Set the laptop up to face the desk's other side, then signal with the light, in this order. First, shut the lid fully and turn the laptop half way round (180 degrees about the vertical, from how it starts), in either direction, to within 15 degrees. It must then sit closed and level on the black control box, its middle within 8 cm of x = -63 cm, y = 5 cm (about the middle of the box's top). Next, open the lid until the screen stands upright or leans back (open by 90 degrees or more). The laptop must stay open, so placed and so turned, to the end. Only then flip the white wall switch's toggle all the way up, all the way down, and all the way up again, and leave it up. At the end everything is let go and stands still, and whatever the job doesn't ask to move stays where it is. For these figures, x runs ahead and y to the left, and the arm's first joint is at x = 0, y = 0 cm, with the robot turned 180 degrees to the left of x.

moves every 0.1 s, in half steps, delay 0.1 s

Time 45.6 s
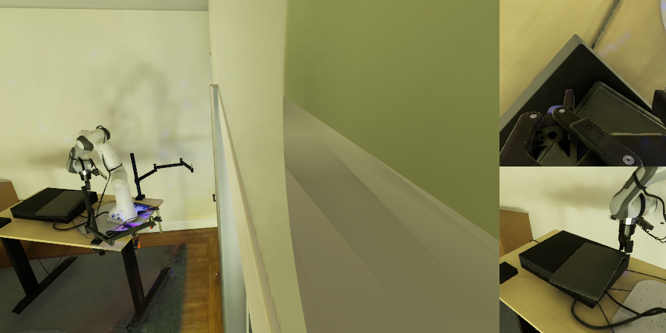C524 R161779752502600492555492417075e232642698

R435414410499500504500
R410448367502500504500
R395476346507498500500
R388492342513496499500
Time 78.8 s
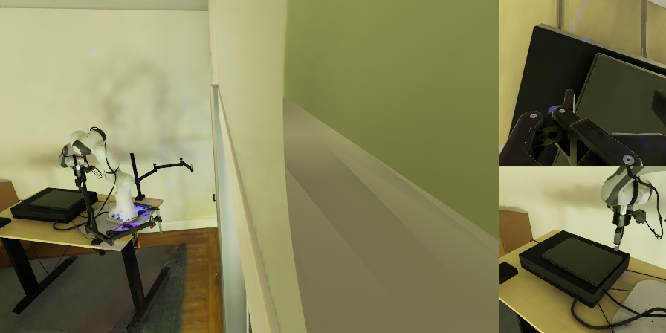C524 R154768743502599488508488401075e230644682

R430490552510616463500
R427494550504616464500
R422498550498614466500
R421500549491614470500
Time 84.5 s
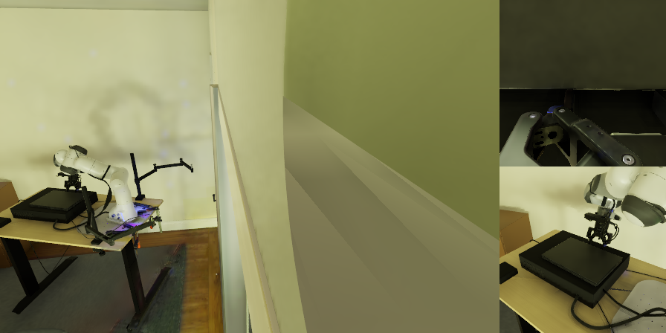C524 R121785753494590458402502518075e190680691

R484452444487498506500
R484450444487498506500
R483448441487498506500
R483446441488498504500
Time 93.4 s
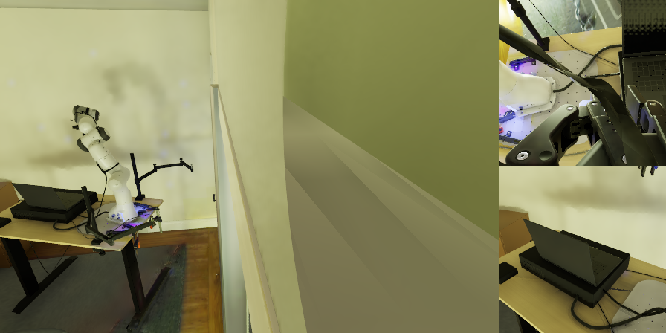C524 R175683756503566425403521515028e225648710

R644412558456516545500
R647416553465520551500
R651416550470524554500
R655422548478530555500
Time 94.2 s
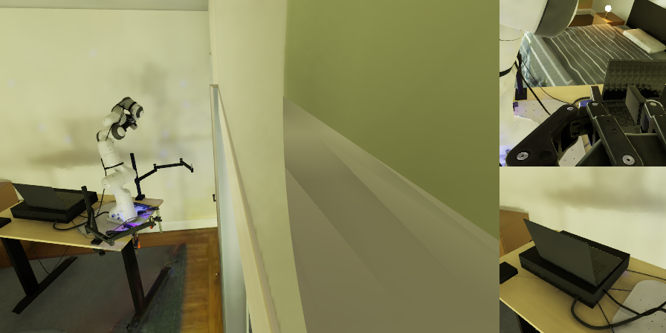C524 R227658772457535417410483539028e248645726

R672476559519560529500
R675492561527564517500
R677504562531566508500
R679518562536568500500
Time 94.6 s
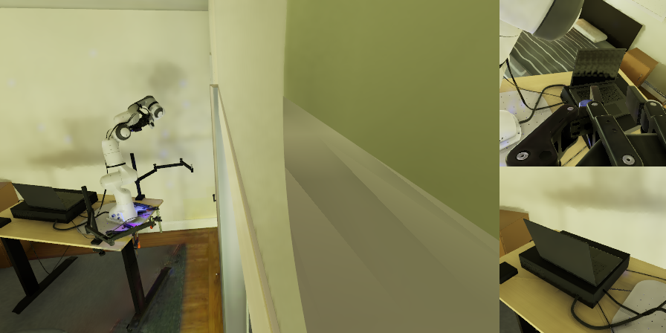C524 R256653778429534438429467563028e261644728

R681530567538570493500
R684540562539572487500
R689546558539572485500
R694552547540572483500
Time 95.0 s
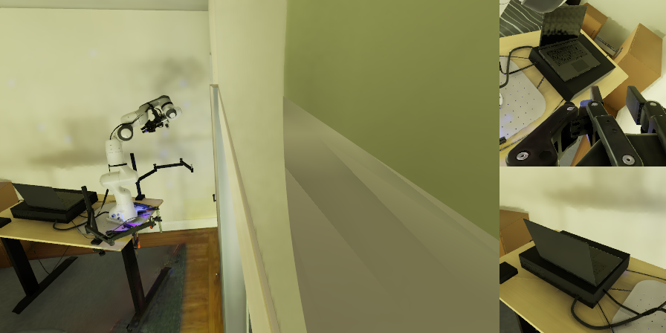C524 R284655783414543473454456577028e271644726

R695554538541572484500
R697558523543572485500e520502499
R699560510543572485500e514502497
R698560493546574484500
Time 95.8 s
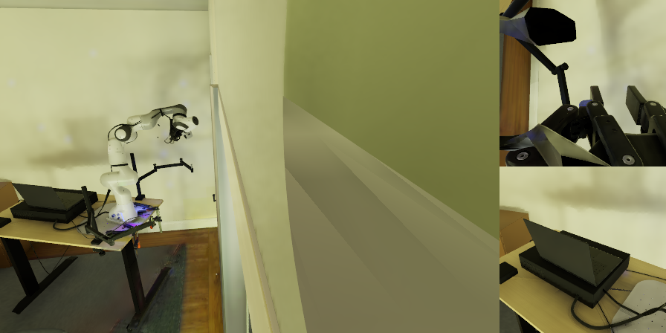C524 R342668778432551553499428569028e278642719

R686560427550578478500
R680560414548580474500
R676560402545584472500
R670562386540586468500e483500508
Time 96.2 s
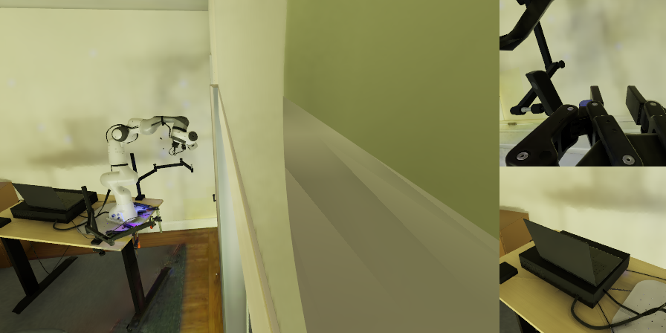C524 R368675766462539584513412546028e278641715

R664562376535588465500e483500511
R654562362529590466500
R644558355526590467500
R632558345522592469500
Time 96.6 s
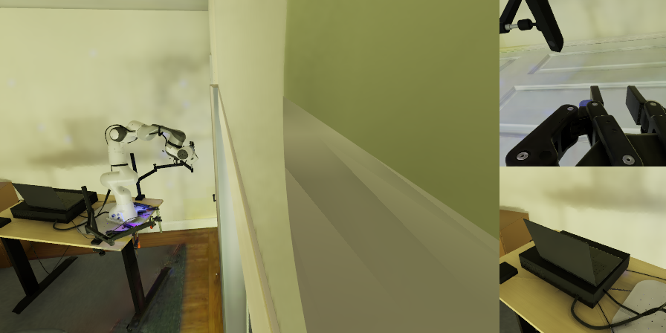C524 R392682746505523597514404522028e278640713

R624558335517594470500
R614558321513594473500
R603558312508596477500e494500506
R591558301505594482500e496500499
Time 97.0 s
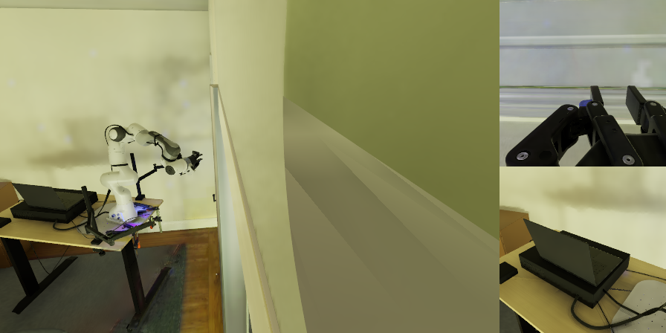C524 R411690724548508587506400506028e278640712

R580556297504594483500
R566554295503590488500
R556556293504588491500
R543554309502580497500
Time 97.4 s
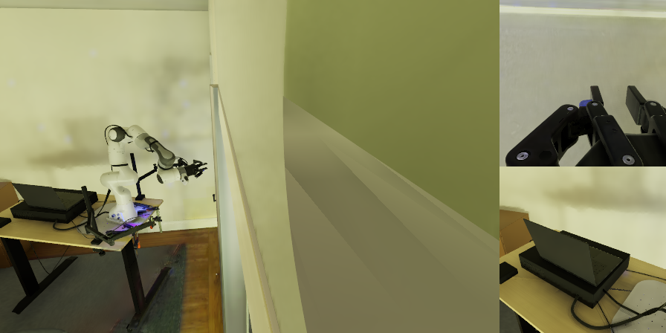C524 R424696696582500557499400501028e278640710

R533552324503572499500
R522544357502556501500e511494443
R515536381501546503500e508494443
R512528401501538503500
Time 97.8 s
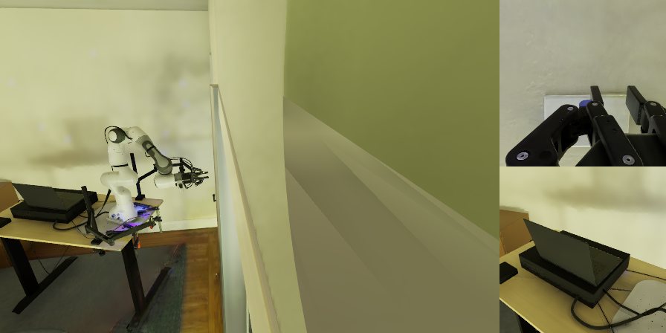C524 R429702673596498529498400500028e280639705

R511524409502534504500
R506520432502526504500
R503516454501518503500
R500514471499514504500
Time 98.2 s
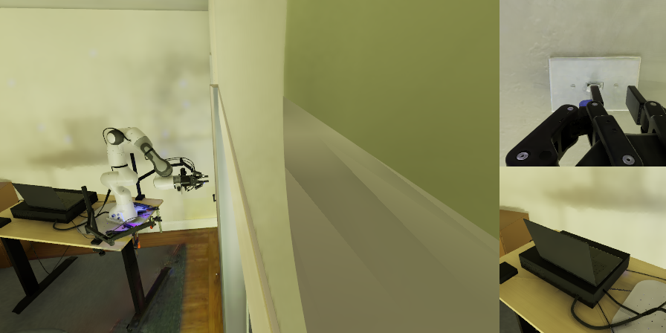C524 R430704663599498517498400500028e281639699

R500514478499512504500
R499514480499510504500
R498514482499510504500
R496510483499508504500
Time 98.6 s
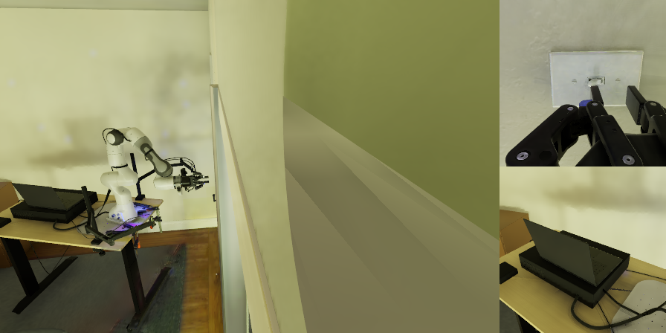C524 R430705661599499514499400499028e281639697

R496508488
R497504493
hold
hold
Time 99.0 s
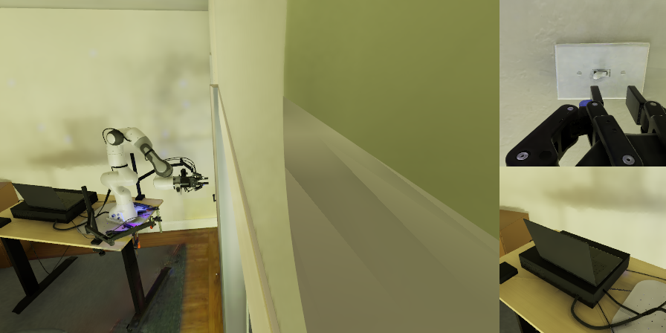C524 R430706660599500512500400499028e281639697

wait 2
R522502507498502499500
R542504513498506499500
R554504516500506500500
R559502512
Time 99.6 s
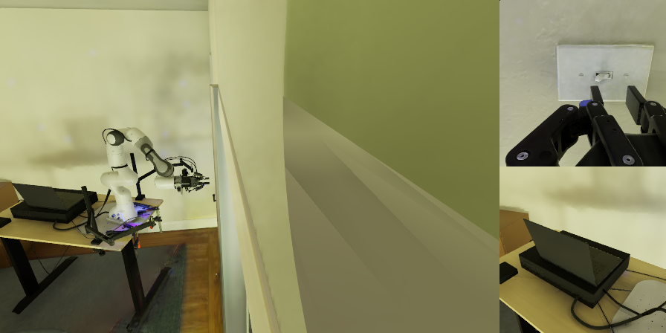C524 R433706661600501510501400501028e282639695

R552500501
R548502493505502496500
R541506496507500497500
R536508500
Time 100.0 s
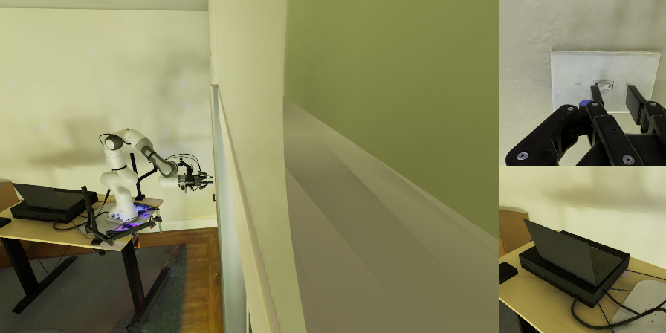C524 R439705662600500508500400502028e283640683

R527510503
R518510502
R512510500
R507510500
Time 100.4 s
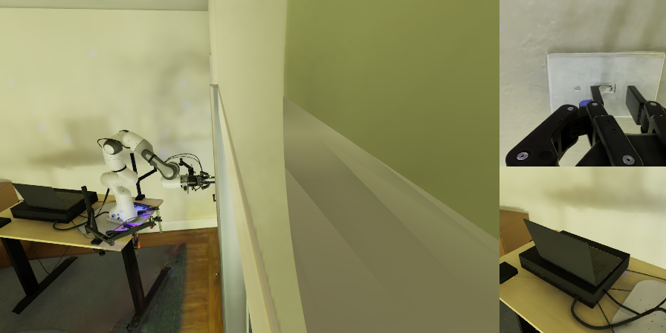C524 R442705662600499508499400500028e284641675

R506508502
R506508502
R505508503
R503506502
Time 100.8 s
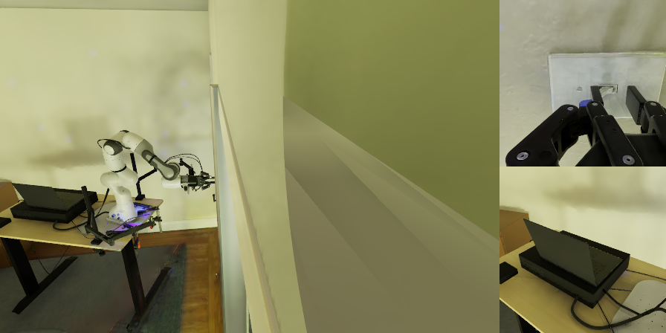C524 R442706662600499508499400499028e285642674

hold
hold
hold
hold
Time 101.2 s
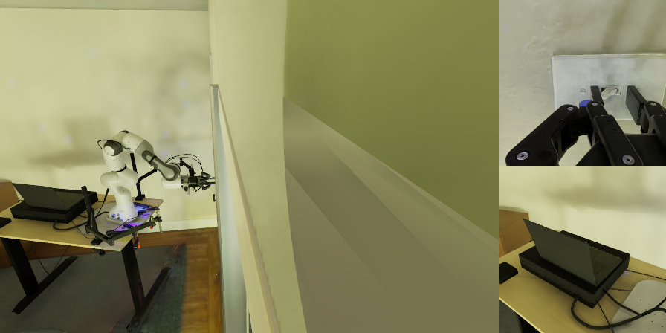C524 R443707662600500508500400499028e285642673

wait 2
R502500501
R504500501
R506500502
R507500500
R509500501
R510500499
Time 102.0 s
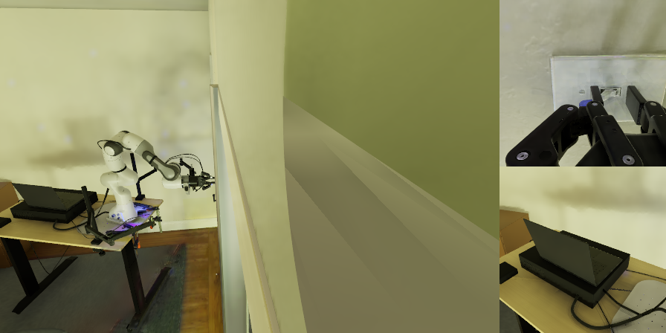C524 R443706662600500508500400500028e286642672

R510500499
R510500499
R510502499
R510502499
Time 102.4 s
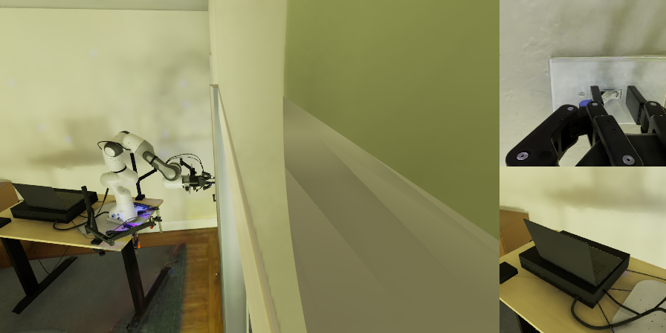C524 R445706663600500509500400500028e286643671

R510502499
R511500498
R511500498
R511500498
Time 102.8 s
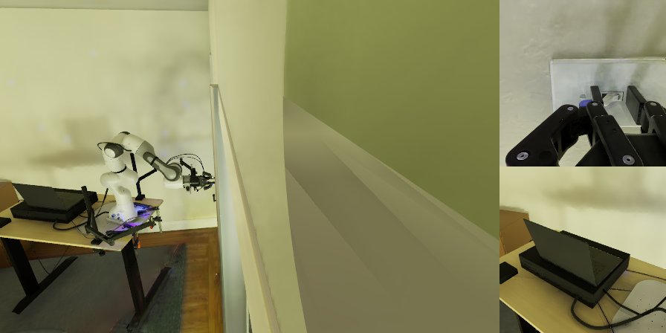C524 R446707663600500509500400500028e287644669

R500500500
R500500500500500500500
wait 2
R497502498
R493506496
R493500496
R493494496
R493488496
R493482496
R493476496
R492470497
R493460500
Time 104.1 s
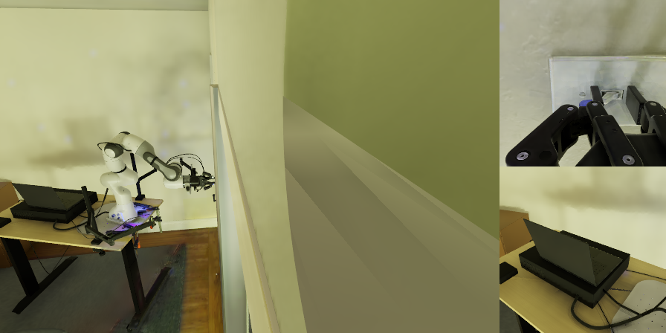C524 R446706662600500508500400500028e287644670

R493452503
R494440506
R496430507e483478575
R496434507
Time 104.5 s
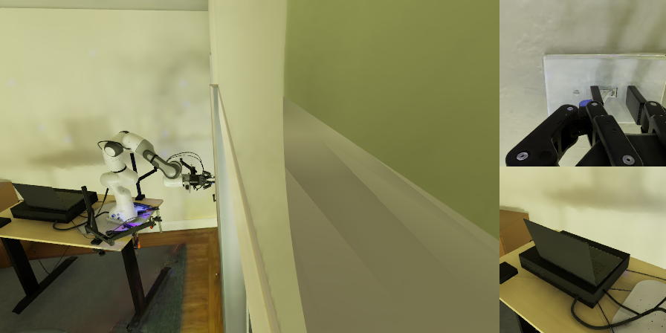C524 R445704662600502508502400500028e286643672

R497444508
R495472504
R497486501500498493500
R496498499500498493500
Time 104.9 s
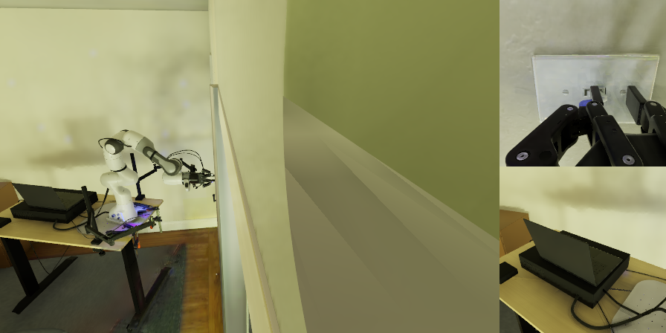C524 R445702662600503507503400500028e285641676

R496504499500498493500
R493510500500498493500
R490516501502498494500
R489516502502498494500
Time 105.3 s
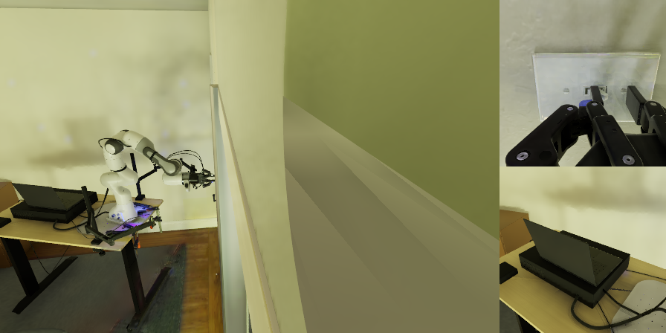C524 R445702662600503507503400500028e285641676

R489514502501498510500
R489510502498498525500
R486506503497498541500
R490496505497498548500
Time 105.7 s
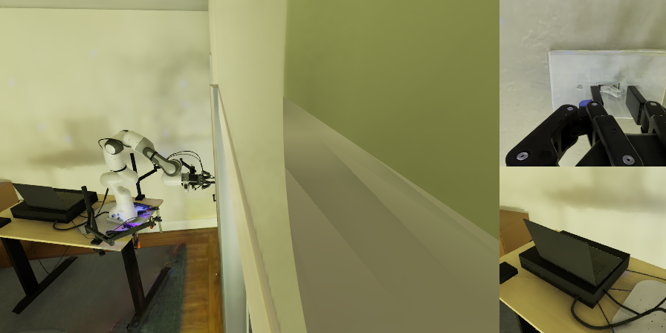C524 R443707661599512508512401501028e286641676

R496486507499498535500
R501484506499500521500
R504492505502500508500
R503502502
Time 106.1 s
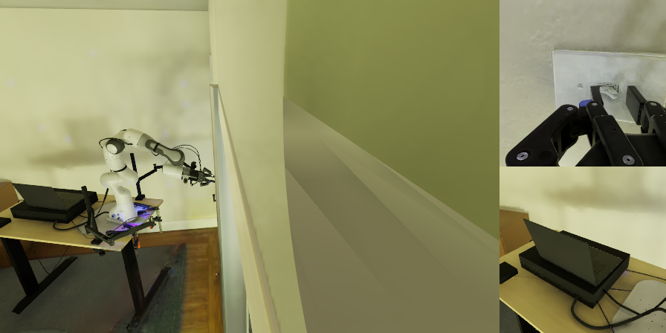C524 R443704662596526507526403503028e286641677

R503506502
R503506499
R503504499
hold
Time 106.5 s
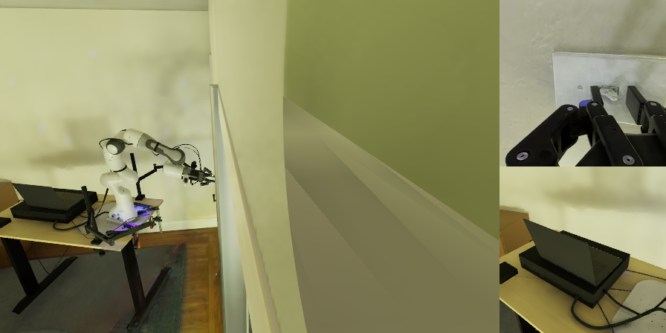C524 R444705662596527507527404502028e286642676

hold
hold
hold
hold
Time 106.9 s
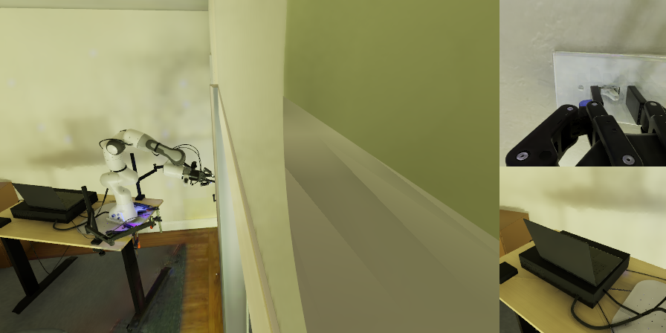C524 R444705662596527508527404502028e286642676

hold
hold
R498506499
R498512499
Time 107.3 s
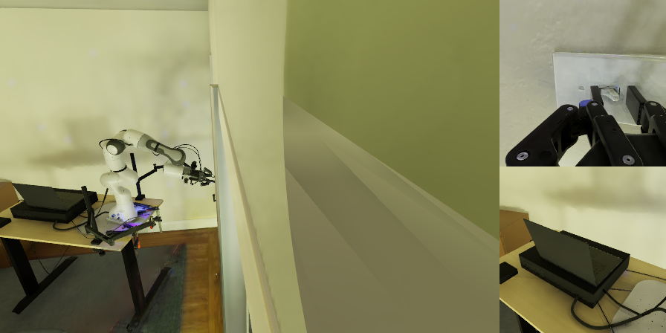C524 R444705662596527508527404502028e287642676

R500518500
R499522502
R499524502
R498526499
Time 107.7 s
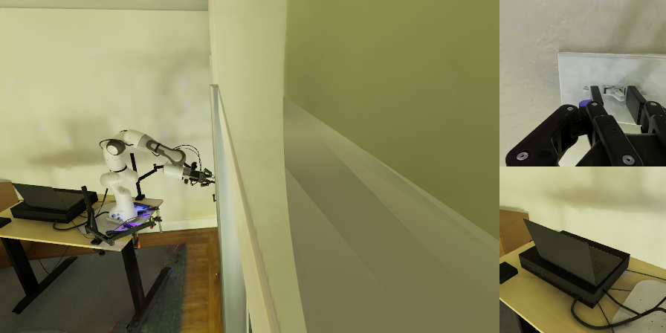C524 R444707662596528508528404501028e287642675

R497532498
R495538497
R493544496
R492546497
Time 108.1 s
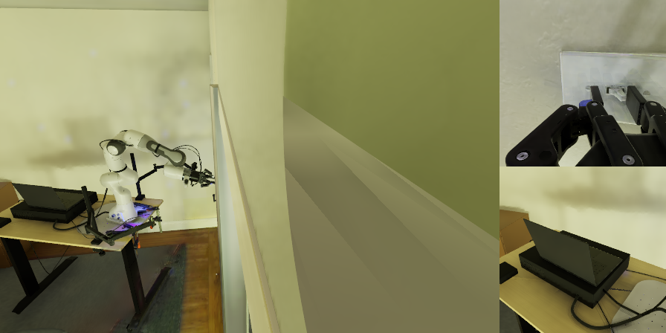C524 R444708662596528508528404501028e288642675

R491540499
R492536502
R491518506
R490502508
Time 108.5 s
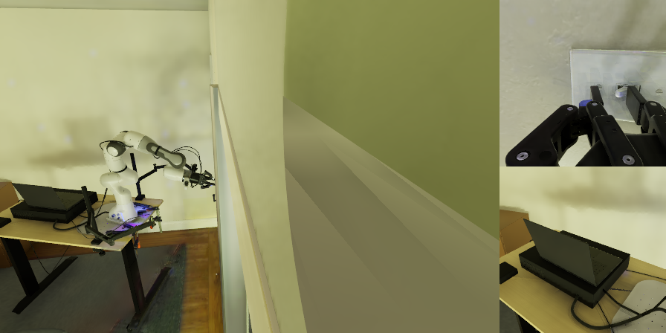C524 R444710661596528508528404501028e288643673

R487494508
R483488508
R486486507499500483500
R488488504500502467500
R490492501500502452500
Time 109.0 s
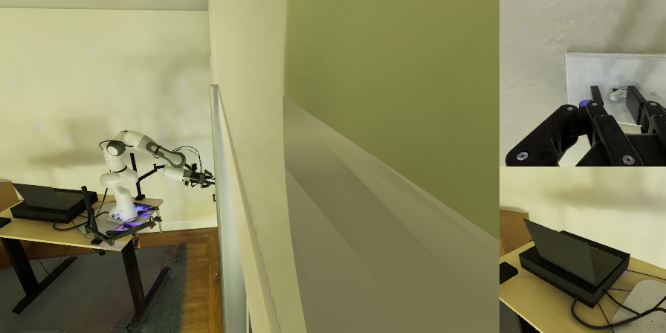C524 R445709662596525509525403500028e288643674

R491494496500504445500
R492496490496504459500e497500501
R494496487496506473500e500500500
R499494487495506485500
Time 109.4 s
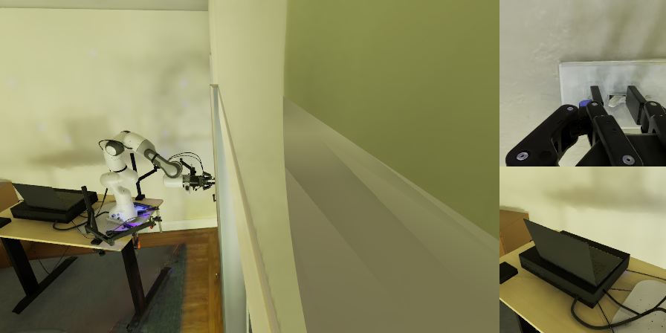C524 R445709663599505510506400498028e287643673

R503488495495504490500
R502488497497504491500
R502488494497504491500
R501488491497506491500
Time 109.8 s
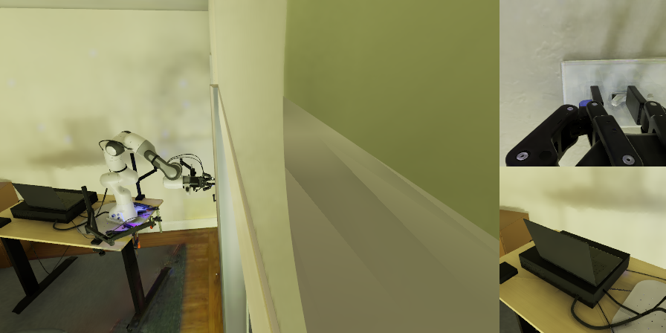C524 R445709663599504510504400498028e288643673

R502488489497506491500
R501488491497506491500
R500492493497504493500
R498498496
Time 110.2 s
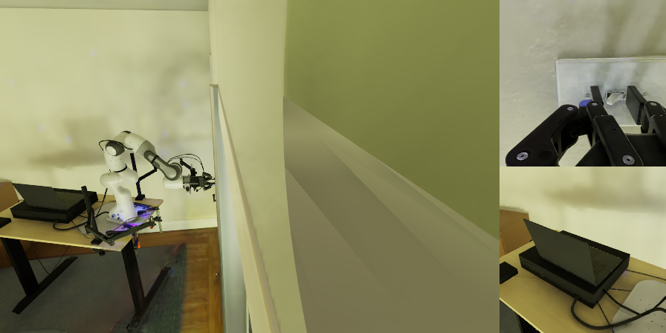C524 R445708663600501509501400499028e288643673

R497502498
R496504499
R497502501
hold
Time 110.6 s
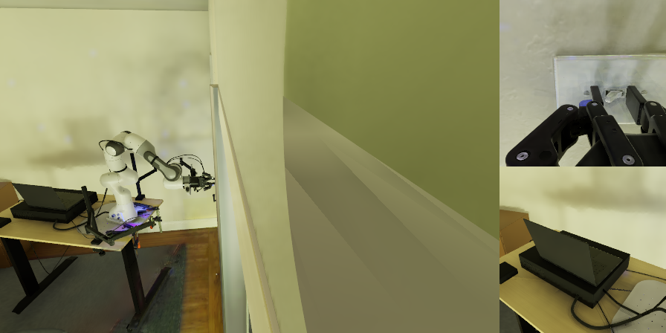C524 R445708662600500508500400499028e288643673

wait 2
R498492499
R498486499
R498480499
R498474499
R497468501
R497464501
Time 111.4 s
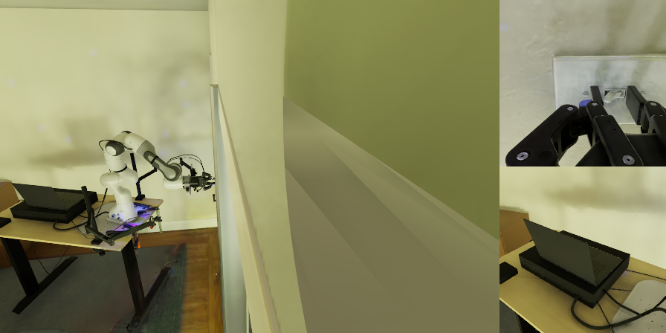C524 R445707662600500508500400500028e287643673

R497458501
R498452503
R499442504
R498430506
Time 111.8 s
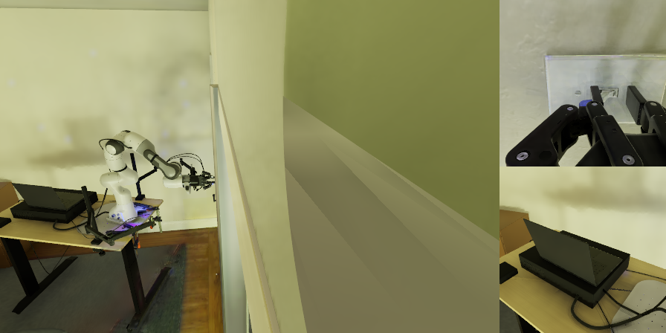C524 R445705662600500508500400500028e287642676

R501434506
R503444507
R501478503
R500500500
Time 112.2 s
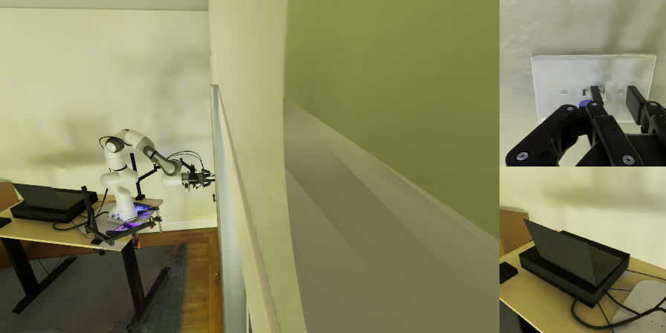C524 R444701662600500507500400500029e285641679

R501506498
R497514498
R494520498
R485520497
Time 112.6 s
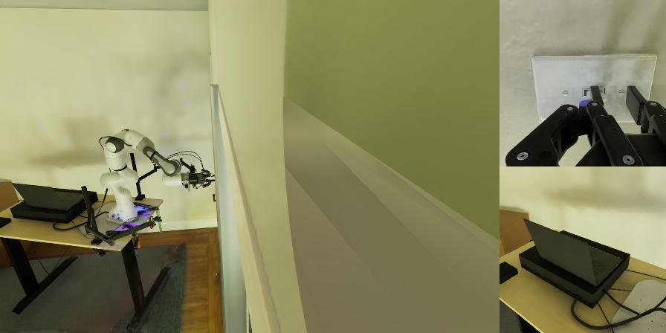C524 R444702662600500507500400499028e285641679

R479516496
R476510496
R479504499
R478500500
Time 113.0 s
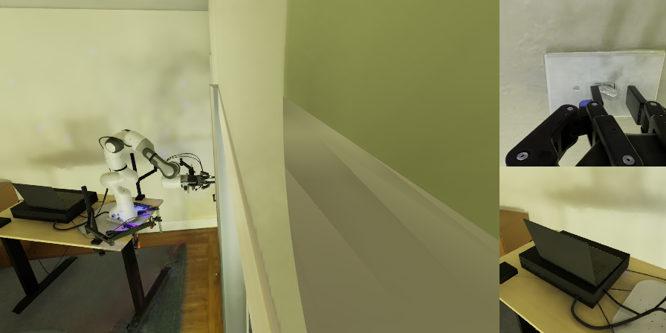C524 R442705661600499507499400499028e285641679

R476498504
R473498504
R472500503
R475500505
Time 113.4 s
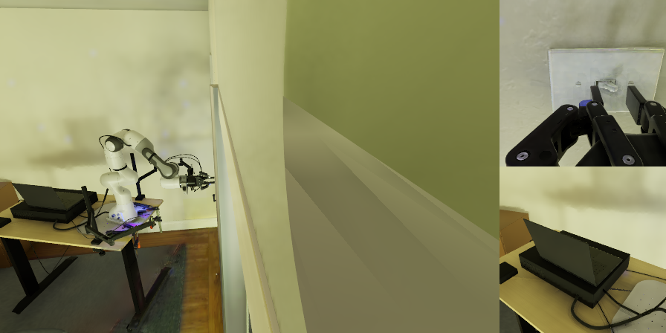C524 R440705661600499507499400500028e284640681

R481498504
R487496506
R491496503
R492496505
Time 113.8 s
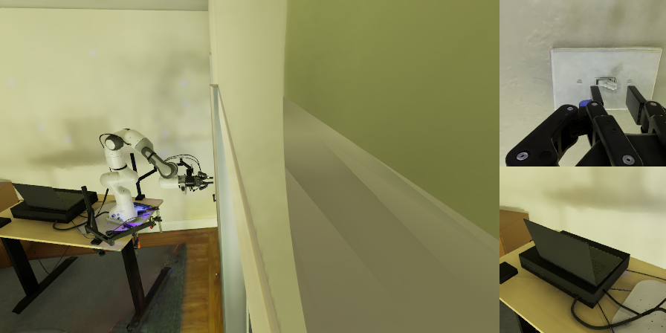C524 R438706661600499507499400500028e283640684

R493498503
R495498504
R496498507
R497500505
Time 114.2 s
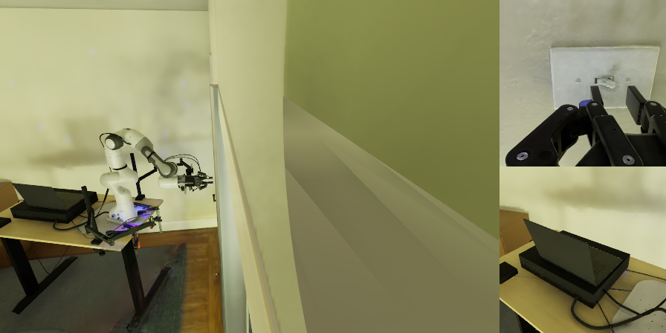C524 R438705661600499507500400499028e283639685

R499500504
hold
hold
hold
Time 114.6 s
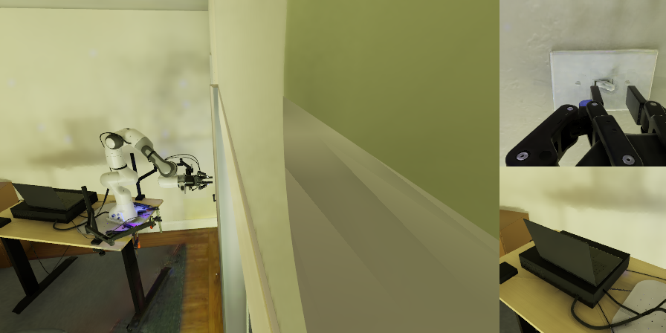C524 R437705662600500508500400500028e283639687

hold
R479498496500500500540
R456494495500500500540
R422488492500500500540
R396482492497502501540
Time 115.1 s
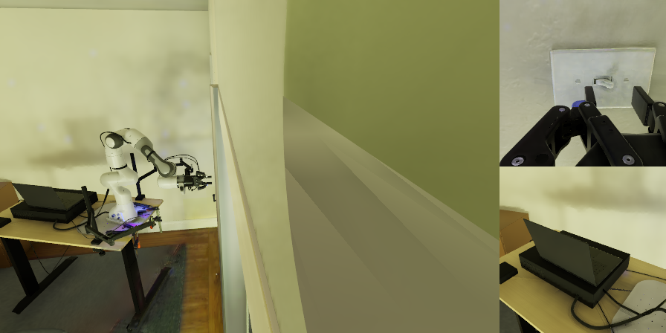C524 R435705661600499509500400498044e282639690

R390476493496502502535
R391472498494502501525
R409470505496502499516
R421470508497502498507
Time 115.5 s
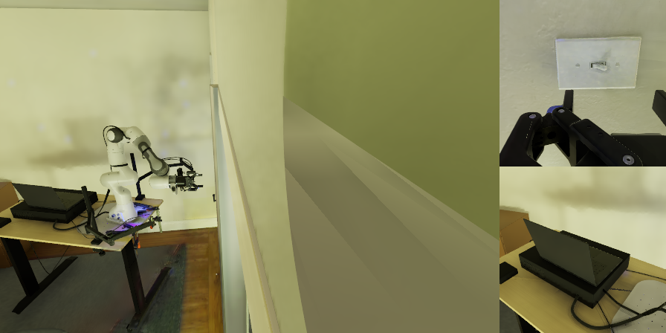C524 R422705659600500508501400498080e277639708

R447476508
R468482508e470506531
R484486506
R494488506
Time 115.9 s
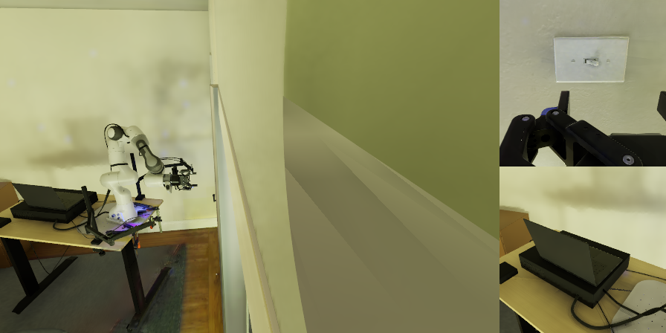C524 R414703659600501507501400500083e272641719

R498490503
R501492503
R501494503
R501496503
